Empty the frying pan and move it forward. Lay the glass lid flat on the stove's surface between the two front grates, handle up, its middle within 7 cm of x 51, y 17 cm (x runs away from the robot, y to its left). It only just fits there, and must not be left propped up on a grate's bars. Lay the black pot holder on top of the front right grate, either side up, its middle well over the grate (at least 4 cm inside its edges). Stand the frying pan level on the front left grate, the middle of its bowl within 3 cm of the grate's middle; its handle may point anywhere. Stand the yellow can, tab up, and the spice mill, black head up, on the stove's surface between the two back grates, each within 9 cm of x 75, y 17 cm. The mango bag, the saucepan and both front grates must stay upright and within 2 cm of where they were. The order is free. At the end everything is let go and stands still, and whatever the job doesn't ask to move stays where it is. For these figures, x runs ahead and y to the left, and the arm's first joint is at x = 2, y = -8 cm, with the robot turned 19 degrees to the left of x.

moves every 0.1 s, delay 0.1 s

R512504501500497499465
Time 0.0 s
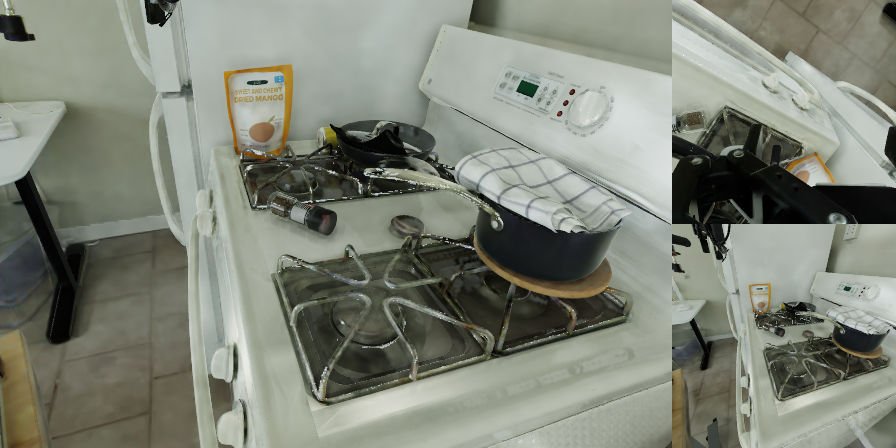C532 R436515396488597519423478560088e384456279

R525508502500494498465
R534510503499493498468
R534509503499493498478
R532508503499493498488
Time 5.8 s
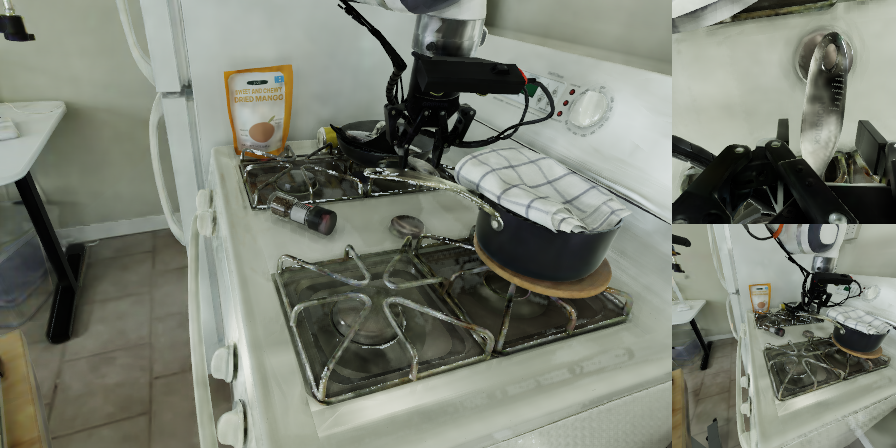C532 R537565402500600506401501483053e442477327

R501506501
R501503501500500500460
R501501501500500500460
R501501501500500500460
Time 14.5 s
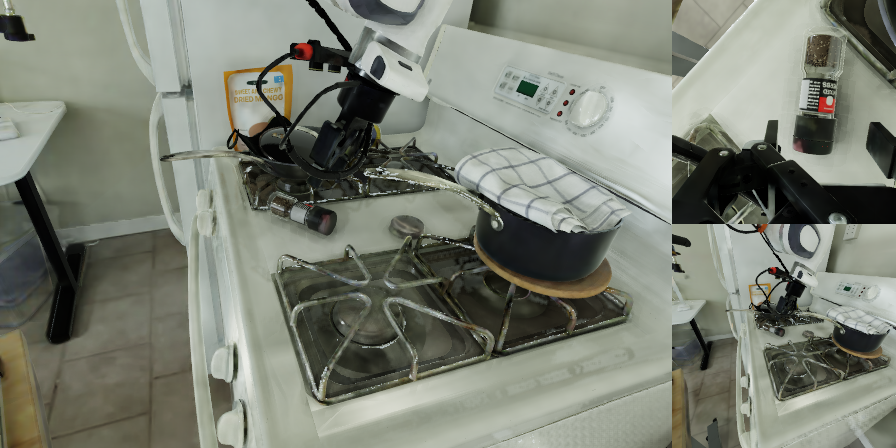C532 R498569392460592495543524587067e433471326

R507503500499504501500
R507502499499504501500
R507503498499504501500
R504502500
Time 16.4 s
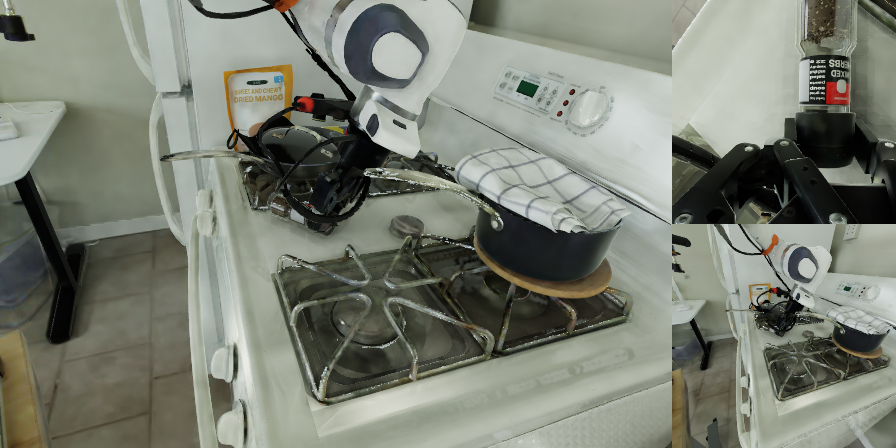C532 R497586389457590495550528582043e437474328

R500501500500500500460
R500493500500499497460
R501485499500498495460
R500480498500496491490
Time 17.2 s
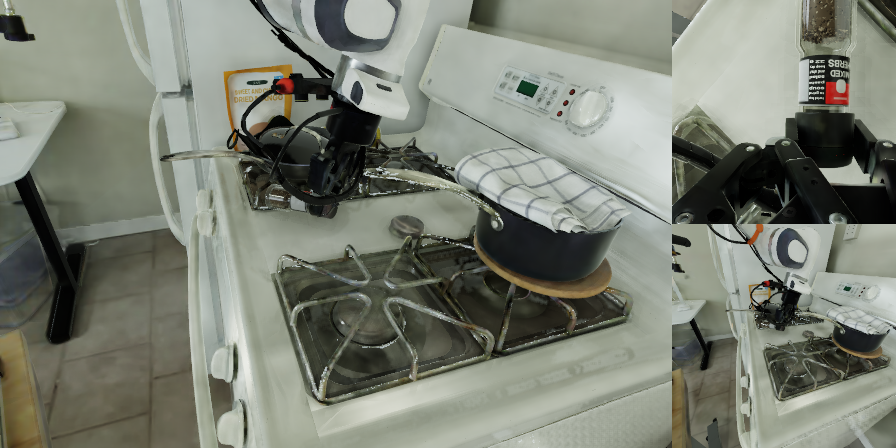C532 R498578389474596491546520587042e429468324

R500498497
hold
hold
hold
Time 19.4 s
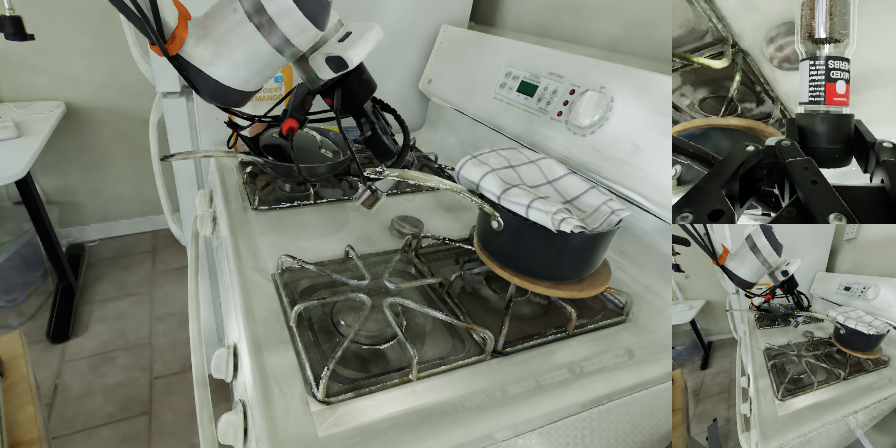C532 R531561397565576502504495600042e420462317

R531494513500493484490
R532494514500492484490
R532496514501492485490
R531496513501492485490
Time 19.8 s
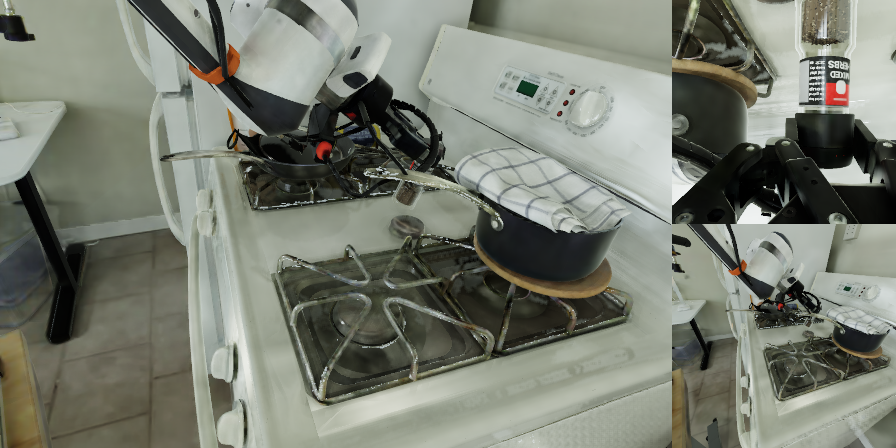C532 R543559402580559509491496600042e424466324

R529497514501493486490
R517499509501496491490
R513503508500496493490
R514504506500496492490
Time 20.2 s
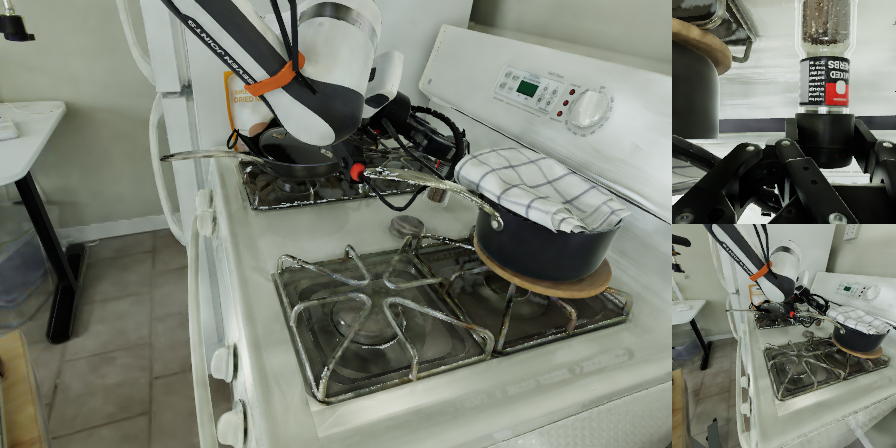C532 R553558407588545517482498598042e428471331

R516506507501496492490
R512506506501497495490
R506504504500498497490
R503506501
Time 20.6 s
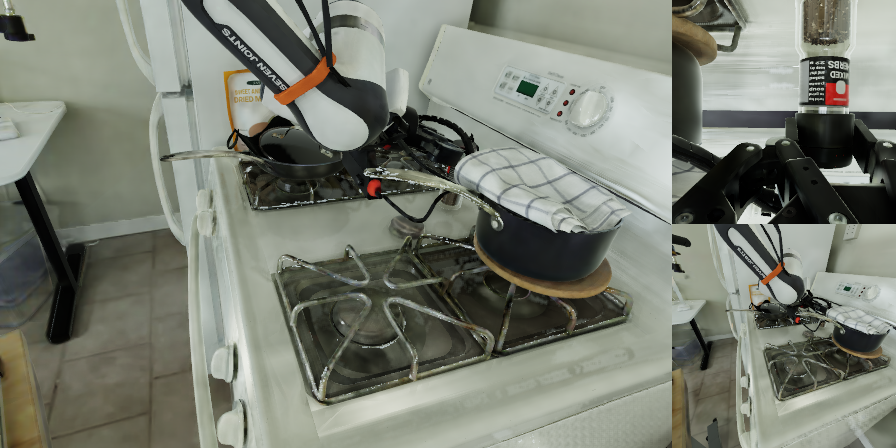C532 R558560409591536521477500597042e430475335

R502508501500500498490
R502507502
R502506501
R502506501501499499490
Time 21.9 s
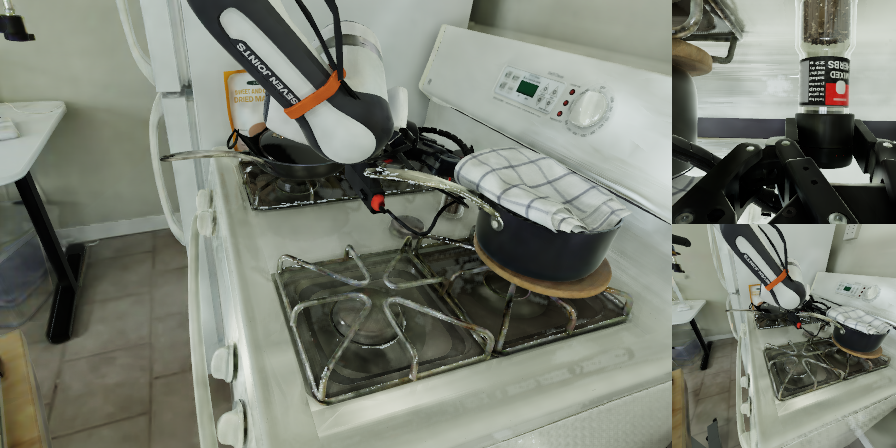C532 R559565410591534522476500597042e433477335

R500500500500500500525
R500500500500500500517
R494489498500500501508
R488479497500499502500
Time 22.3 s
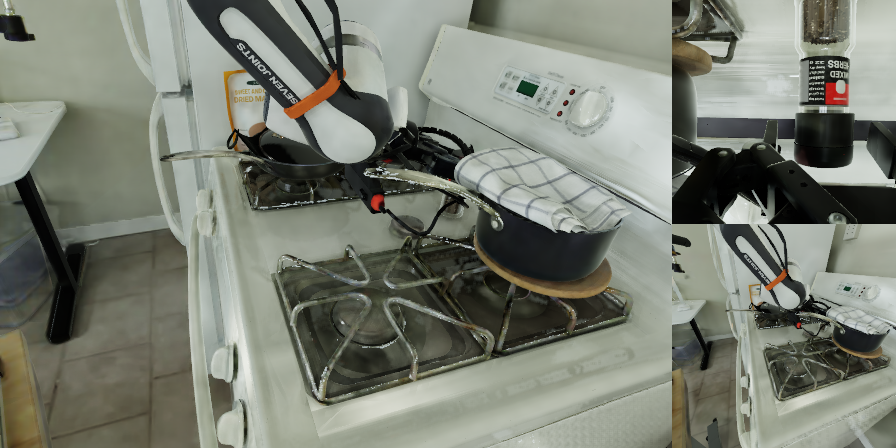C532 R559564410591534523476500597067e432476334

R482476503500498507500e492482480
R481482509500498511500e495487484
R483492519500498512500
R483498526500498511500
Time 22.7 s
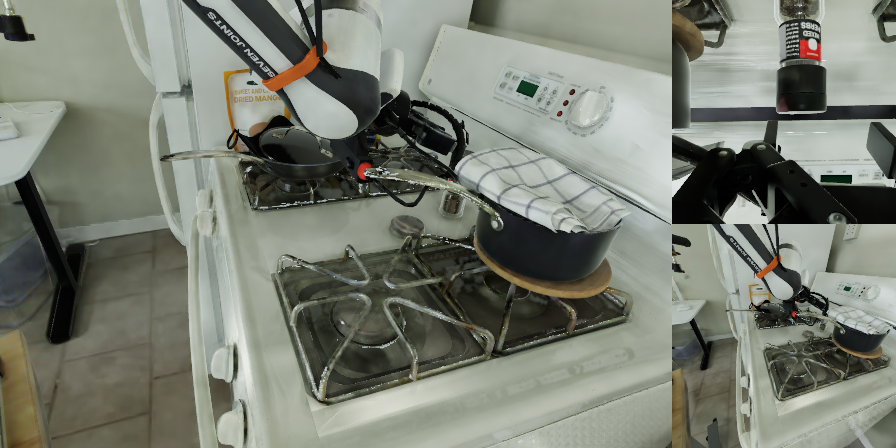C532 R552555412586543526473496596067e430471329

R484503529500498510500
R485503530500498510500
R486502529501498511500
R486503529501498511500
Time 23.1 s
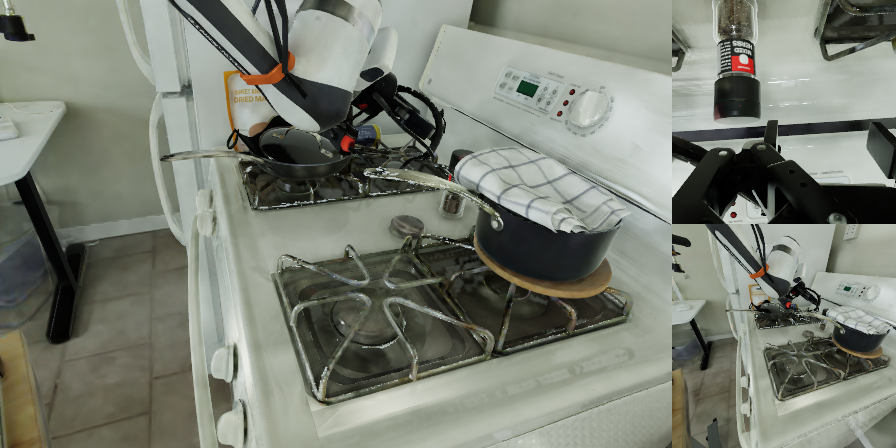C532 R544555424578555529471491595067e430471330

R487504529500497511500
R487505530500497511500
R488505530500498511512
R488506530500498510512
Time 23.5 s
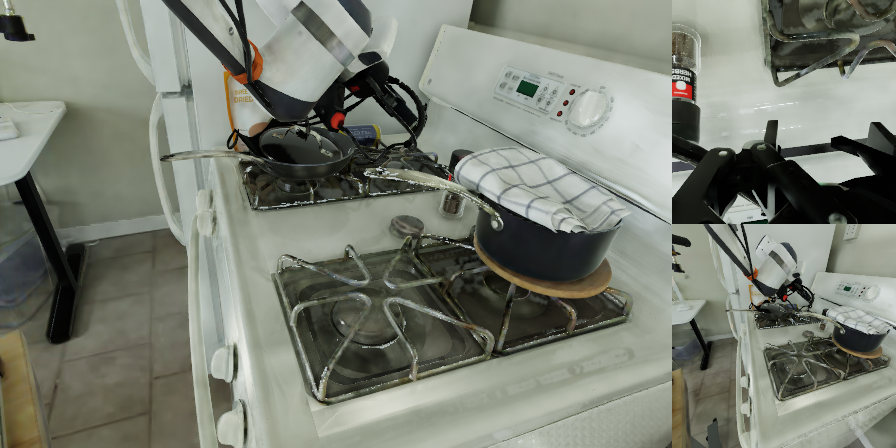C532 R538557437567567532469486594068e432473331

R488507530501497511509
R489508530501497511500
R490508529500497511500
R489509531500498511500
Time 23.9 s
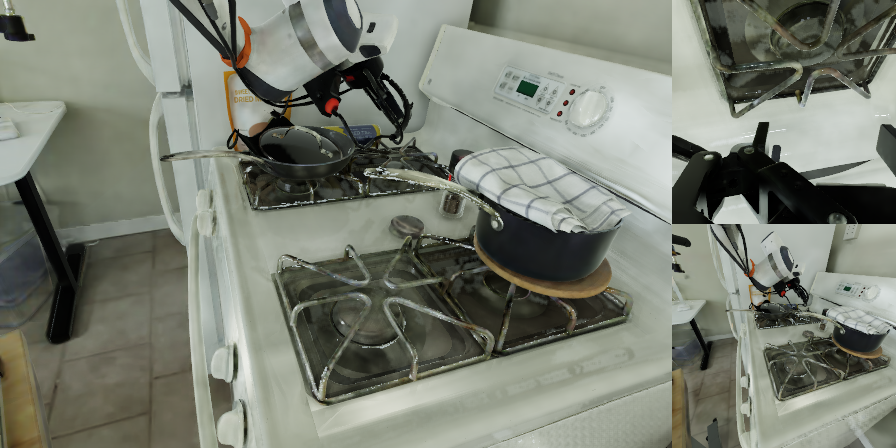C532 R532559449555576535468480593079e437478333

R489509531501498512500
R490510531501497512500
R491511531501497512500
R491510530501497511500
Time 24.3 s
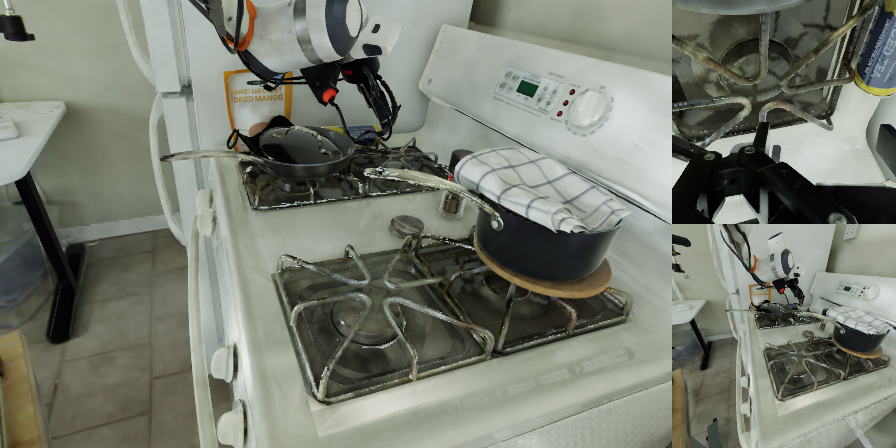C532 R527563461540584538468474591078e443485337

R495506519500498506500
R496505515500499505500
R494506516500499506500
R493507519501498507500
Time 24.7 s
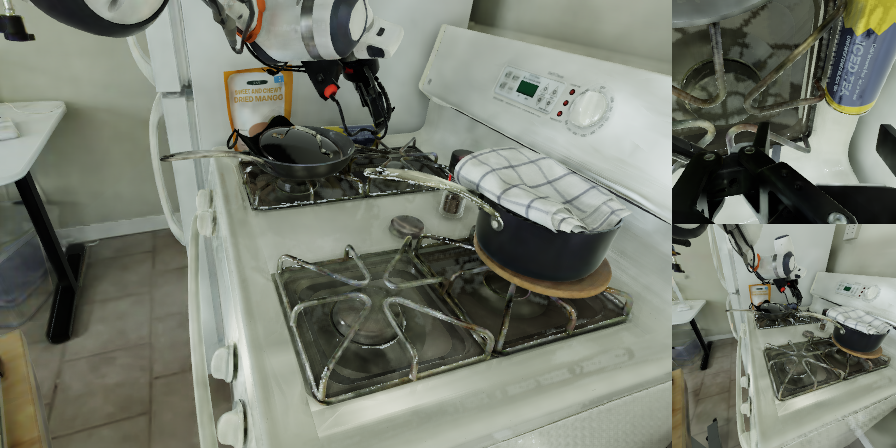C532 R524566469530587539469471590078e446493341

R498505513501499505500
R498504509500499504500
R497503509500499504500
R497504510500500503500
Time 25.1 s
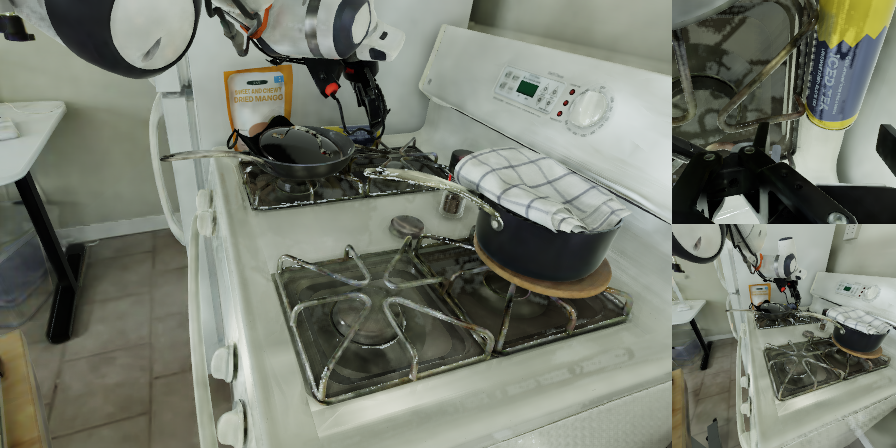C532 R522568474523589540469468590078e448500345

R498504508500500503500
R498503508
R498503508501499503500
R498504508501499503500
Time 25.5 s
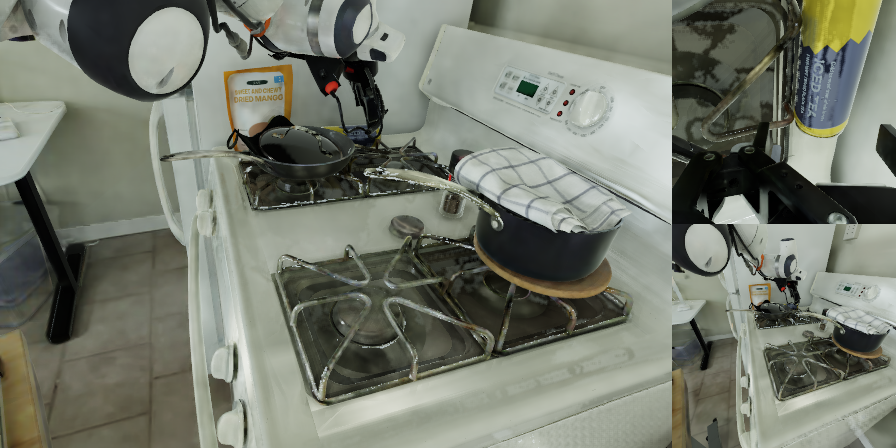C532 R521569477520590540470467590078e448504347

R499503505
R500501502
hold
hold
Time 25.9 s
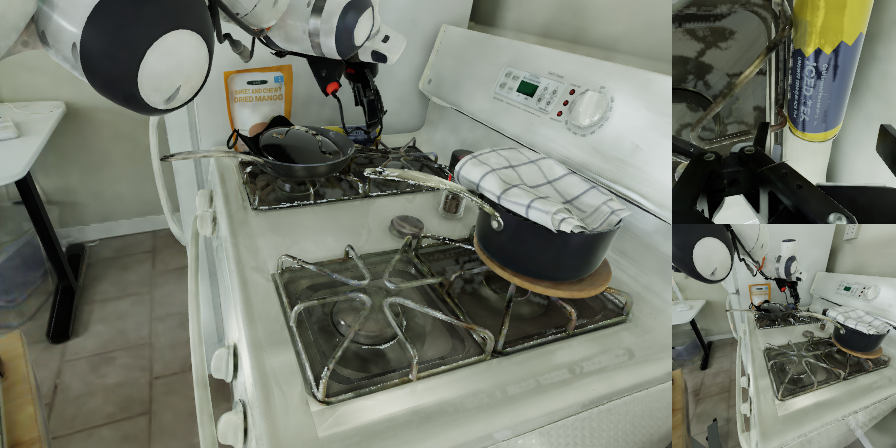C532 R520569479518590541470466589078e448507349

hold
R501512507501501499500
R502522514502501498500
R503530519502501498500
R503529518502502499500
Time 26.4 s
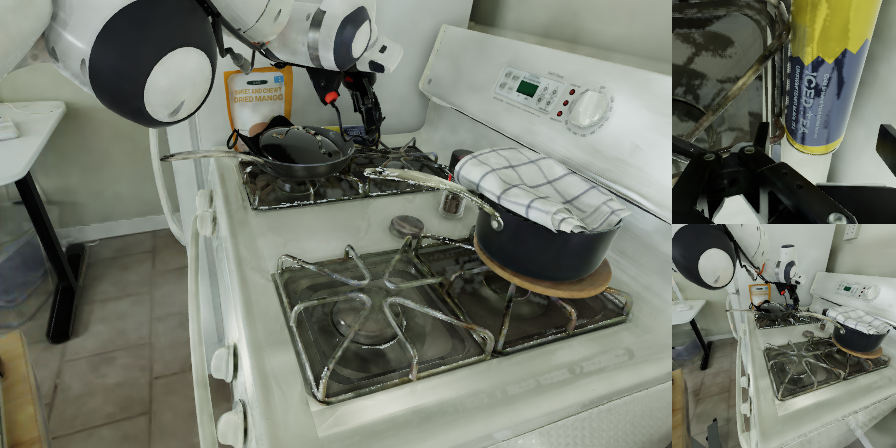C532 R520575482519589542470465589078e448512351

R503520512
R502516508
R502507504499500499460
R501502502500500499460
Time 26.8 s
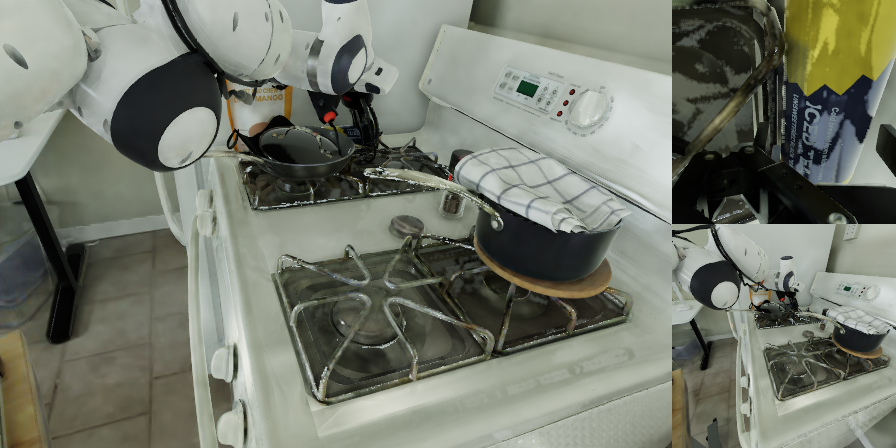C532 R521584487520588543471464589077e447523355

R500499501500500500460
R500501499500500500460
R500501500500500500460
R500501501500500500460
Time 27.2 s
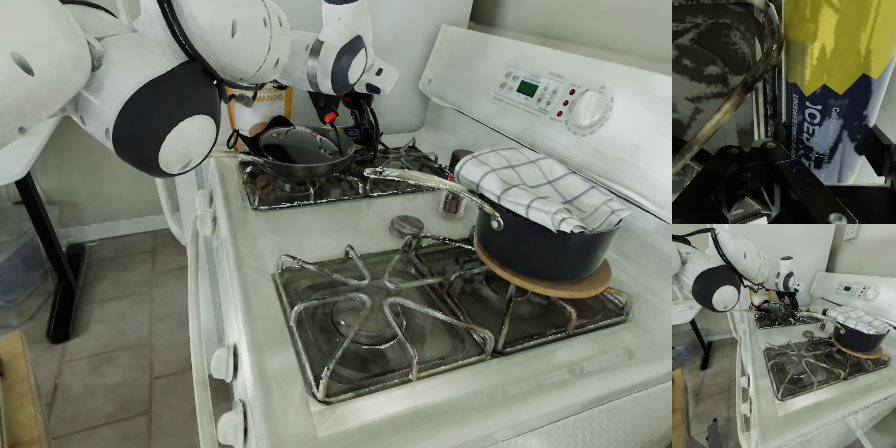C532 R521584487520588542471464589058e446525356

R500491501500500500460
R499481500
R498472498
R498470495
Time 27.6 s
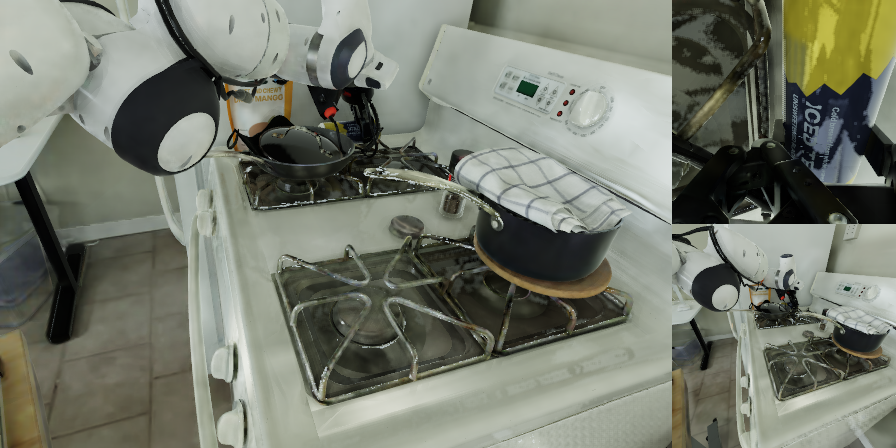C532 R521580487520588543471464589058e446524356

R498473494
R498474495
R498476495499500500490
R498477495
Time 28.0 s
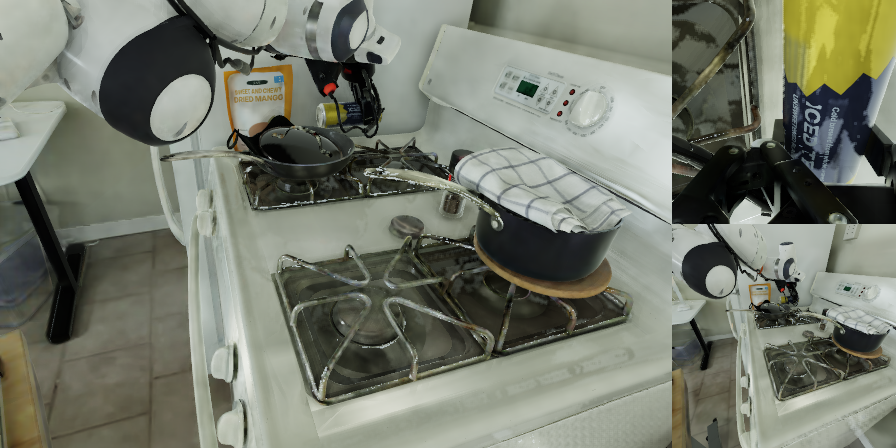C532 R520568485520588542471464589058e446515354

R499487497
R500496499
hold
hold
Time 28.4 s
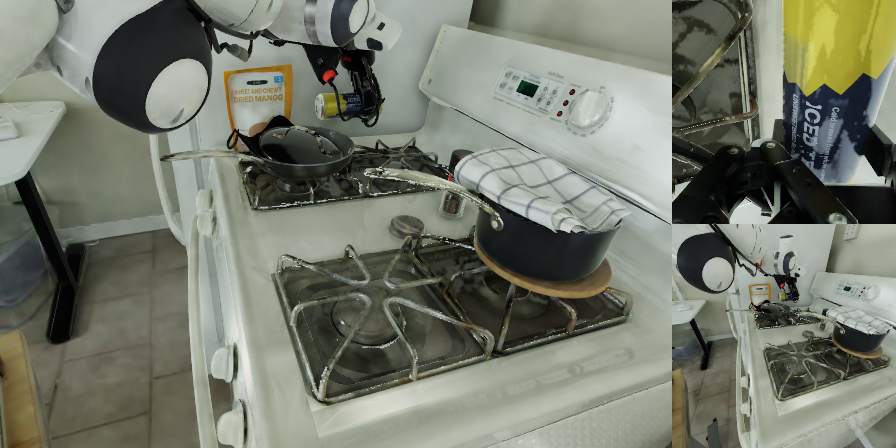C532 R519565484520589542471465589058e446513353

R501497500
R501497500
hold
hold
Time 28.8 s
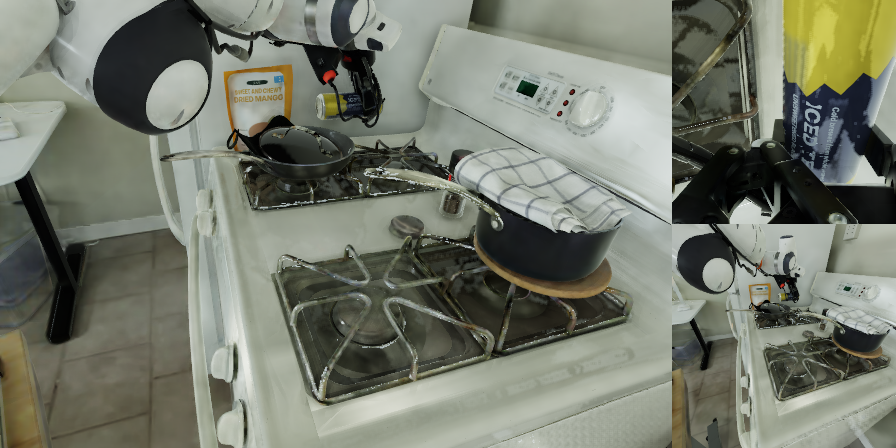C532 R520564485520589542471465589058e446513353

hold
hold
R500496487498500499490
R499492474497499499490
R499488464497499499490
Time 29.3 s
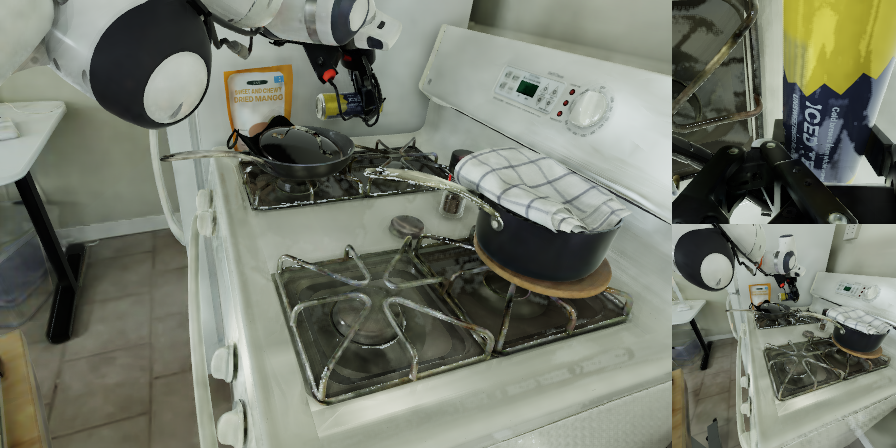C532 R520563482521589540470467589058e446509351

R499489464497499499490
R498492467497499499490
R498492468497499499490
R499490465497499499490
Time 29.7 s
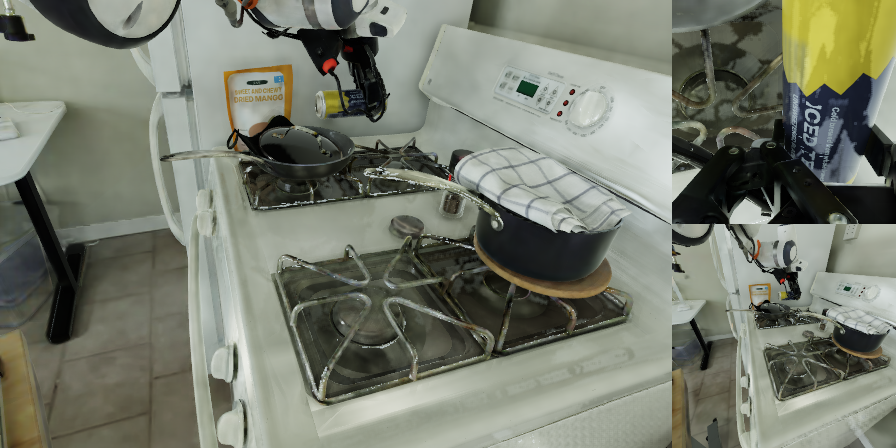C532 R520558467522591536469472591058e447491339

R499491465497499499490
R498492466497499499490
R497494466497499499490
R497496465497499499490
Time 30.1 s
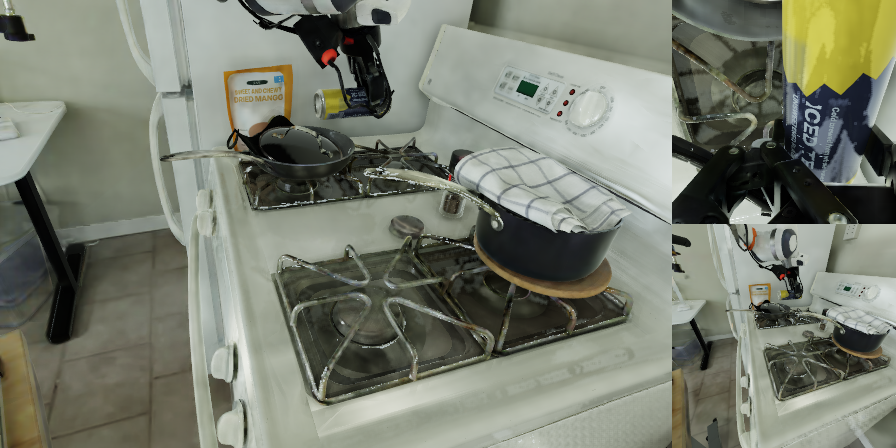C532 R520554453524592531467477592058e443480330

R498498464497499498490e483477482
R497501464497499498490e482479484
R496503465497499499490
R497505465496499499490
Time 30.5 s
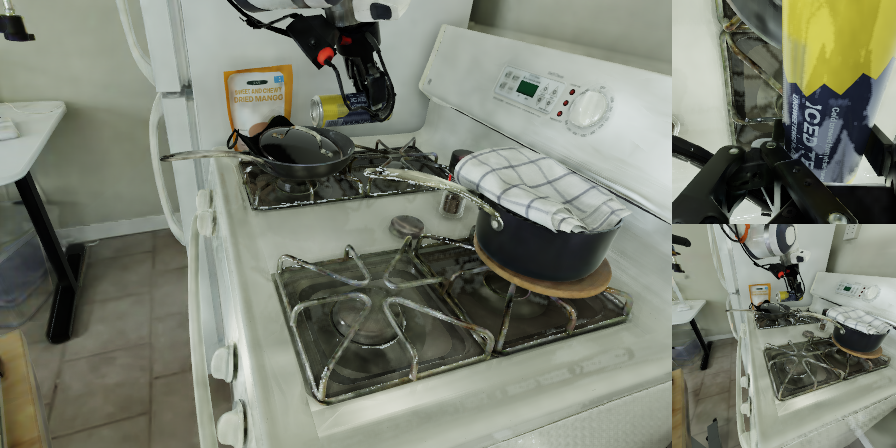C532 R518553438526593526465483592058e437471322

R498507465497499499490
R496510466497499499490
R495512467497499499490
R496514468497499499490
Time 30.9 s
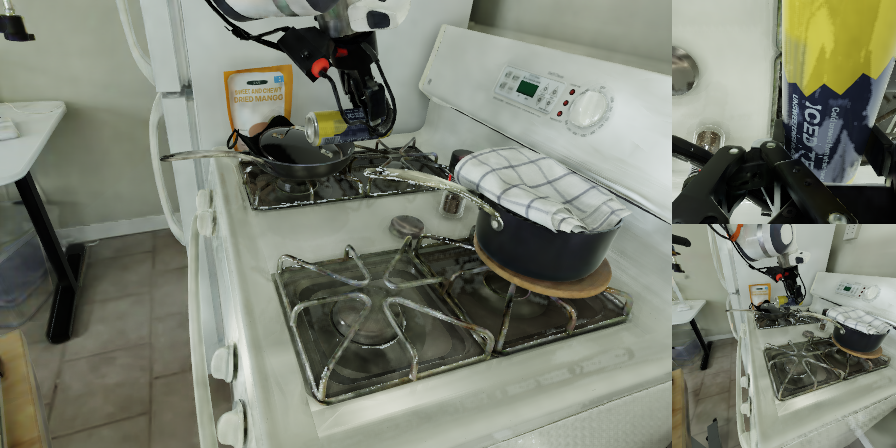C532 R517557424527594521464490593058e432466316

R496515469497499498490
R496516469497499498490
R496516469497499498490
R497517469497499499490
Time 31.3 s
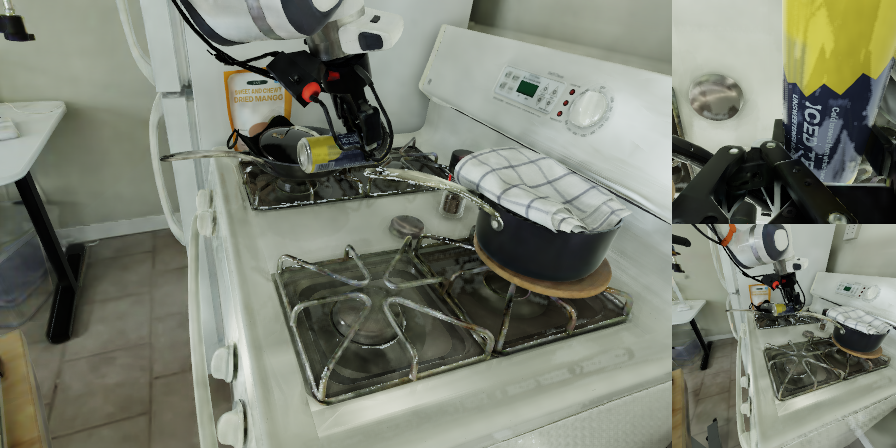C532 R515564411528595516462495592058e427462312

R497518469497499498490
R496521474498500498490
R495524476498500498490
R496528485
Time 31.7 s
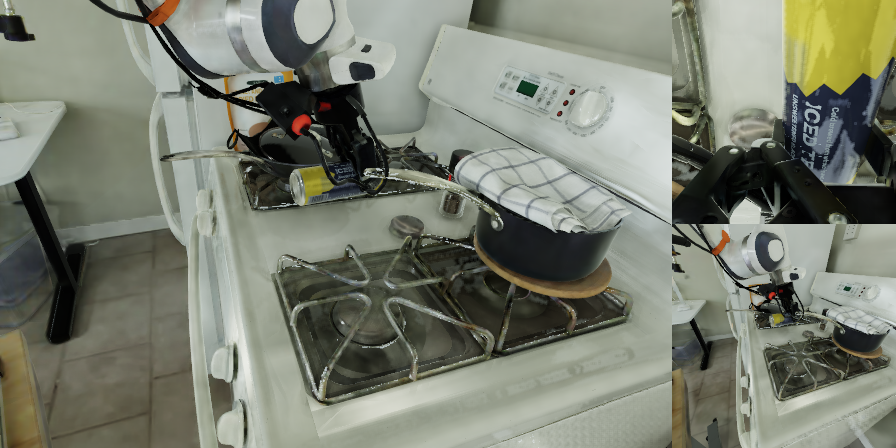C532 R513573399530595512460500592058e425461310

R497528491499500499490
R499522498
R501514499
R503503500
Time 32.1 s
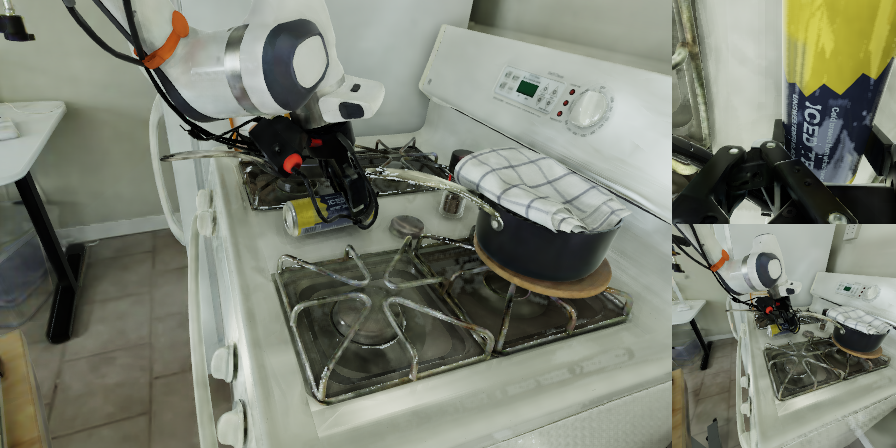C532 R511583396530595511460502592058e427462311

R502501500
R501500500500500500521
R501501499500500500521
R502501499500500500521
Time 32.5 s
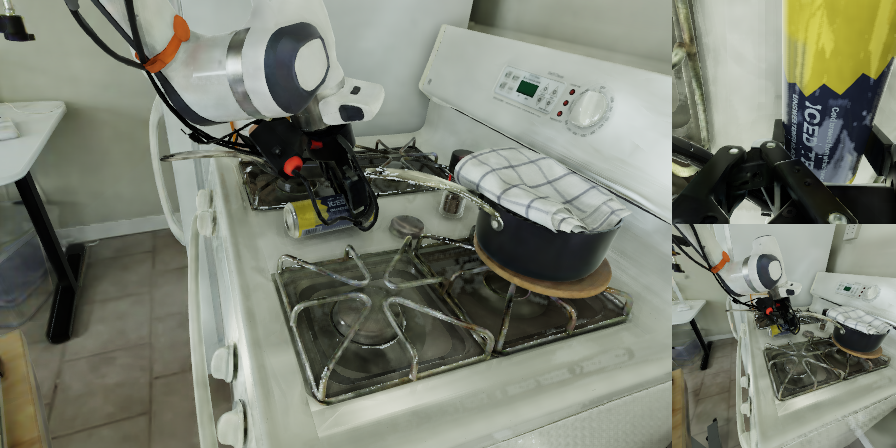C532 R511583396531595511460502592061e428462311

R501501499500501500514
R499501498497501507500
R496501498494500514500
R496499500493500518500
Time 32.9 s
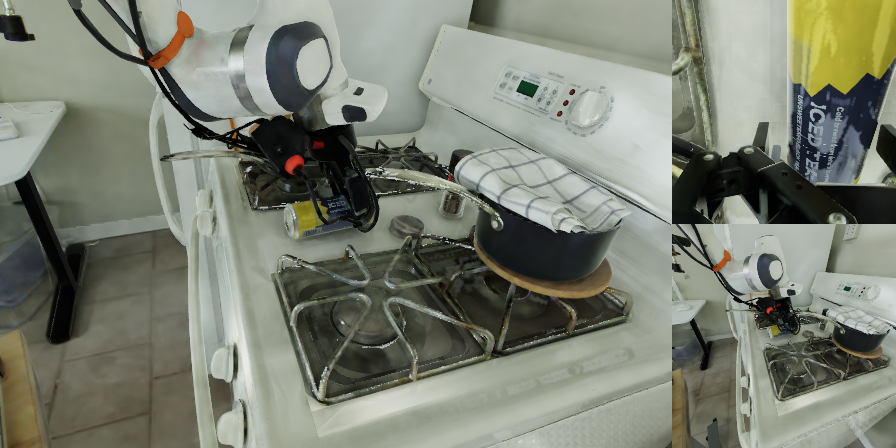C532 R510584395525596508461503592079e429463312

R496500500493500518500
R495502499492500518500
R496500499492501519500
R496499499492501519500
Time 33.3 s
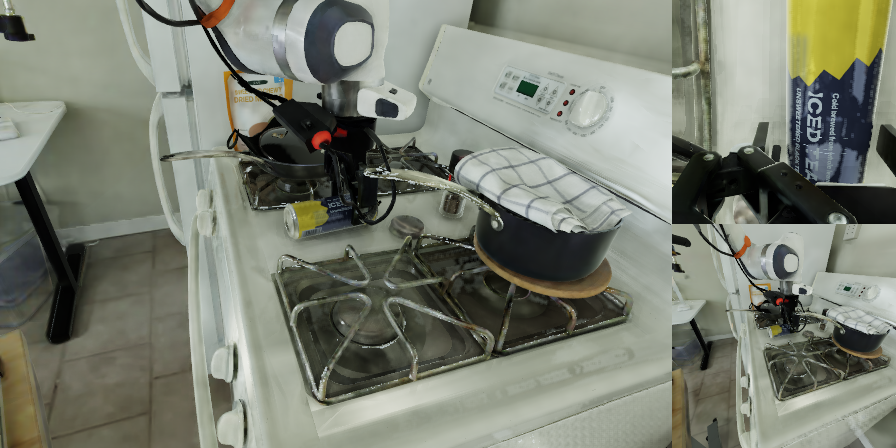C532 R508584394499600496460503592079e437468314

R495499500493500518500e525523515
R496500501493500518500e525526518
R495499500492500518500
R497499499492501518500
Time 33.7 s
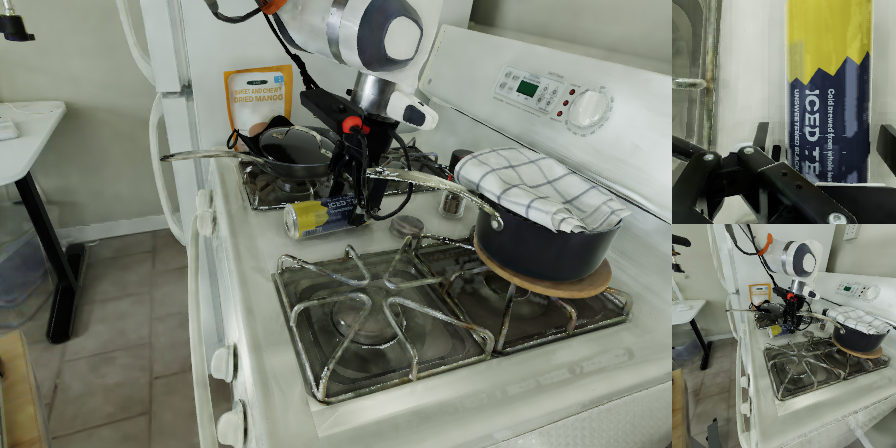C532 R506585393473595485460504592079e448478320

R497499499493501518500
R497498500493500517500
R497497501493500516500
R499498502496500509460
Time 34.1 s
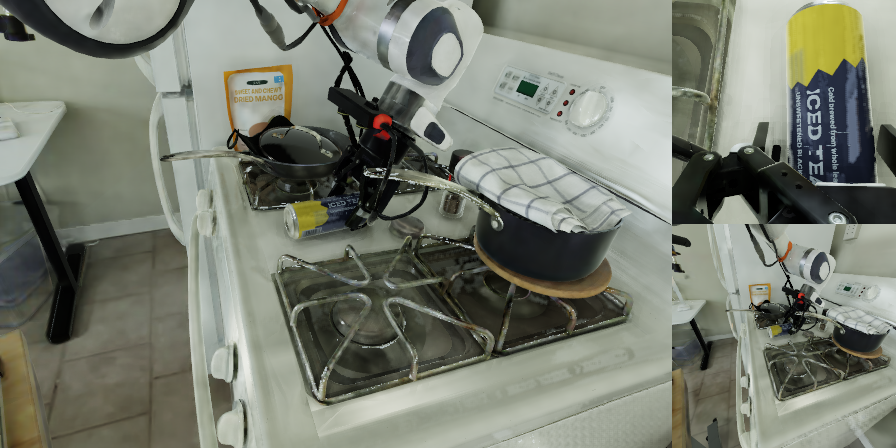C532 R504585392450583475460504591079e457493327

R501499502500501503460
R500498500501500499460
R499498499500500500460
R499501499500500501460
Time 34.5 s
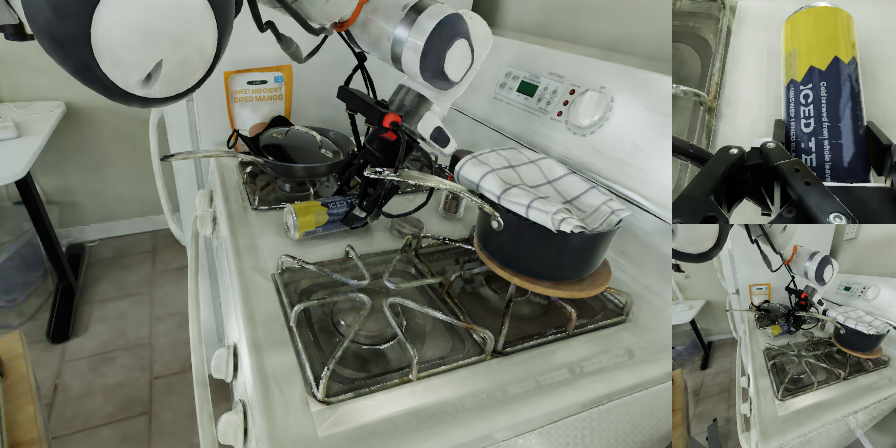C532 R504584393447580473460504591058e460499330

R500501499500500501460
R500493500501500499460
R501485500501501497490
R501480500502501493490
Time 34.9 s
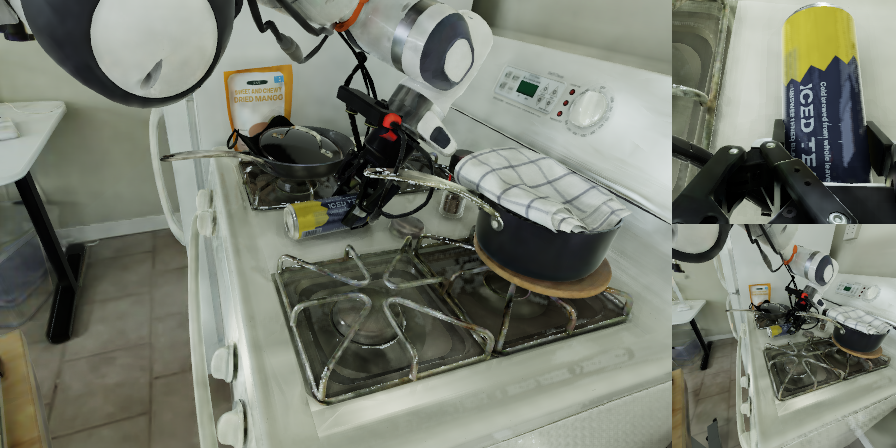C532 R504584393447581474460504592058e459498329

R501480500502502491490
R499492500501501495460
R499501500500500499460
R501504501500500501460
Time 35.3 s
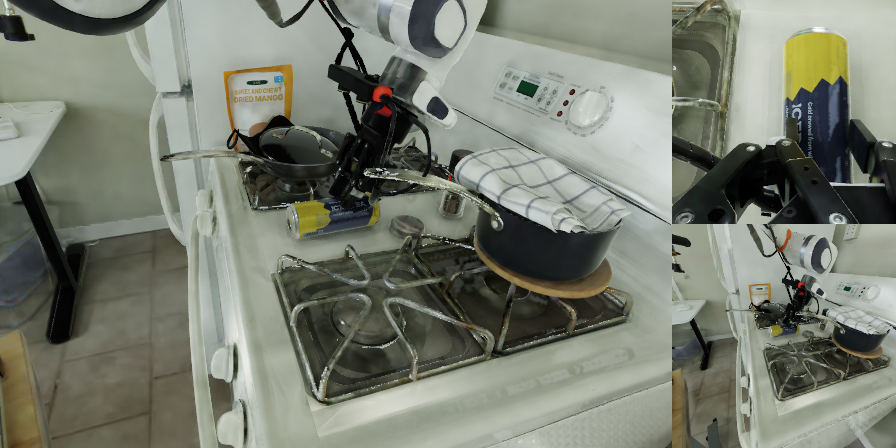C532 R505576393454585476462505592039e455489326

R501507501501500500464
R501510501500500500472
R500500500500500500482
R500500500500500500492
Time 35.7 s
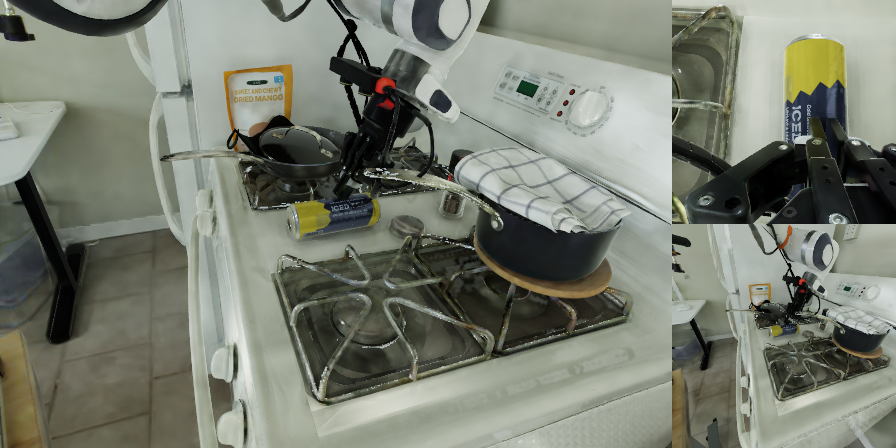C532 R505574392453585476462505592005e455489326

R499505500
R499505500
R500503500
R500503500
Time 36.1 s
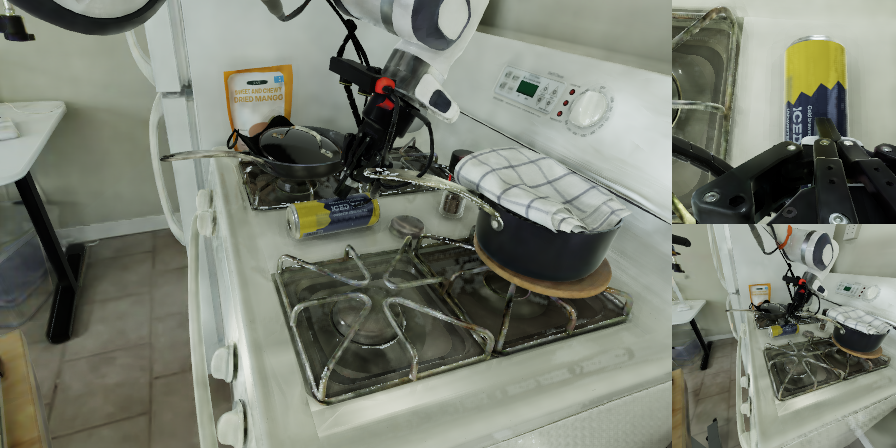C532 R505574392453585476462505592000e455489326

R500503500
R500503500500500500540
R500503500500500500540
R500503501500500500540
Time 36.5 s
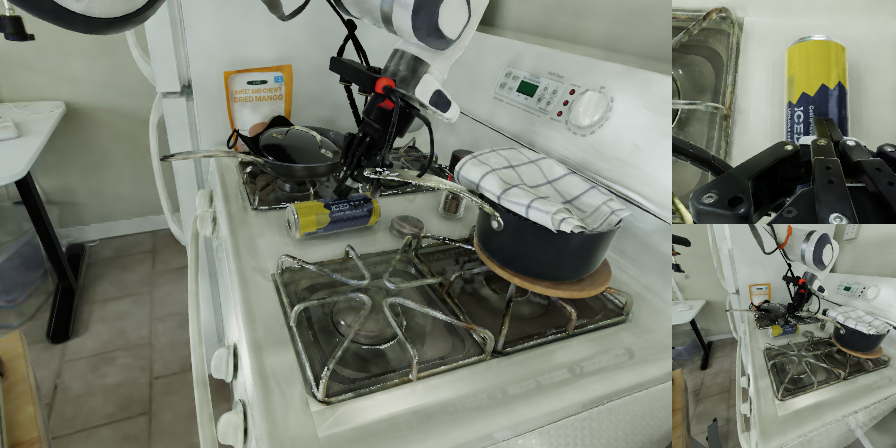C532 R505574392453585476462505592008e455489326

R500503501500500500540
R500503501500500500540
R501501500500500500540
R501499500500500500537
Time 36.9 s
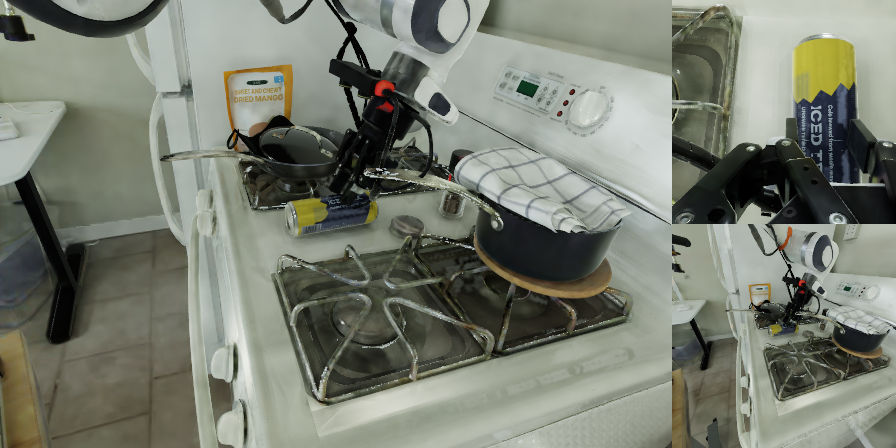C532 R505575392453585476462505592047e455489326

R501496500500500499527
R499497500500500500518
R499498500500500500508
R498509500500500503500
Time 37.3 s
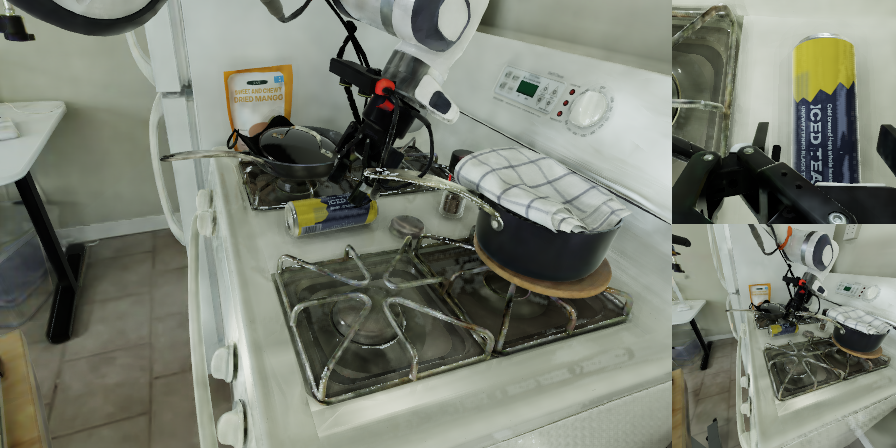C532 R505574392453585476462505592079e456490326

R497516499499500505500
R499515500499500505500
R501509501500500503500
R499505501500500502500
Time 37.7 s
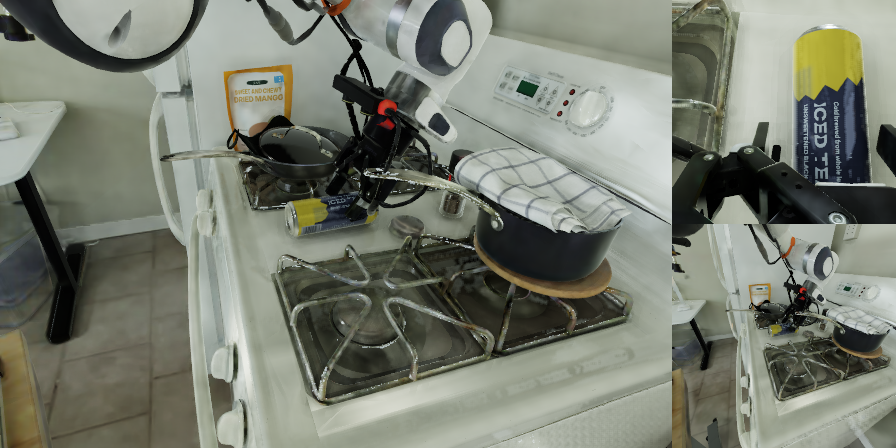C532 R504580392449582475462504592079e458494327

R498509500500500503500
R499510500
R501506500
R501504501
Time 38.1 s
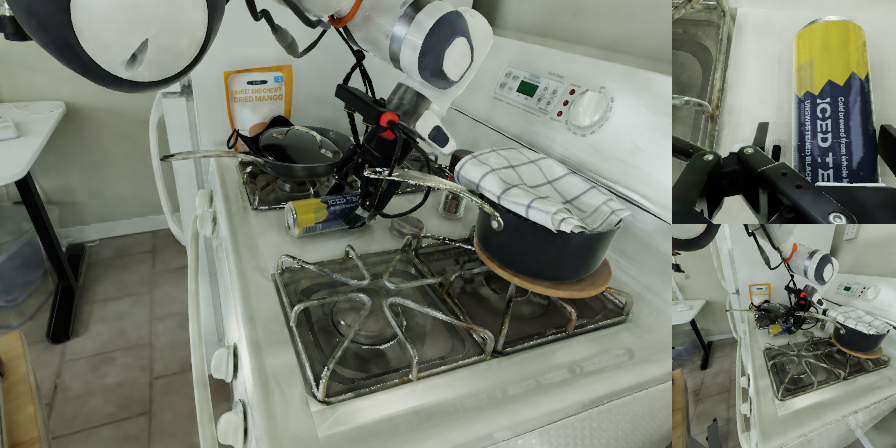C532 R503584392446580474461503592079e459497328

R500506501
R500506501
R501503500500499500460
R501501500500499500460
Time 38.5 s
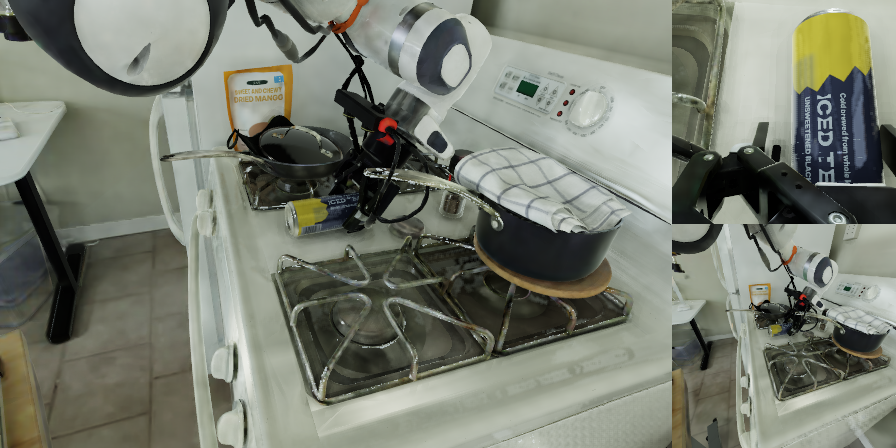C532 R503586392446580475461503592078e460497328

R501501500500500500460
R501501500500500500460
R501501500500500500460
R501501500500500500460
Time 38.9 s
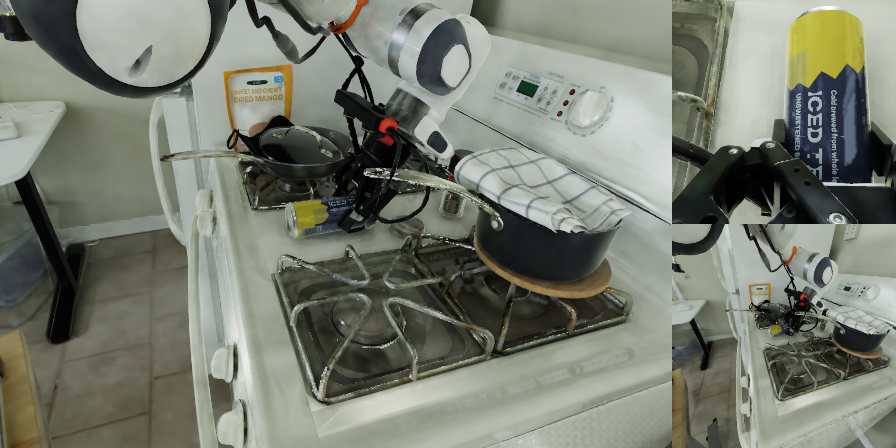C532 R503586392446580474461503592058e460497328

R501501500500500500460
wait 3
R501493500500500499490
R502485501501501497490
R502480501502501494490
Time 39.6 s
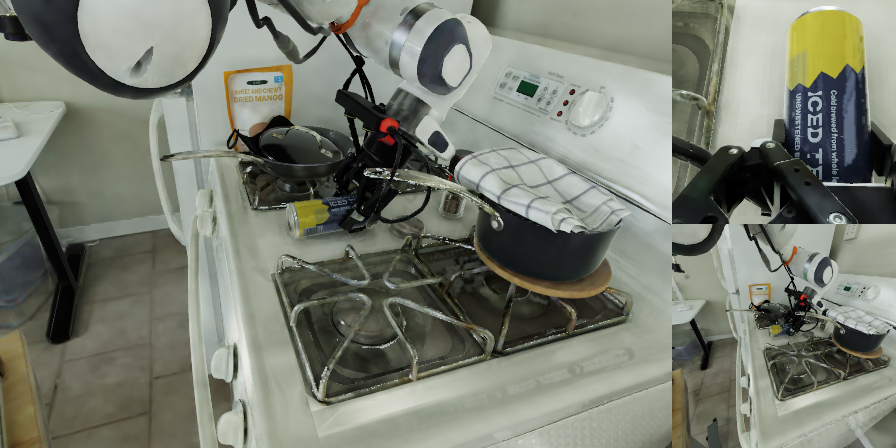C532 R504585392447581475461503592058e459496328

R499479500502501491490
R497489499501501495490
R497496499
hold
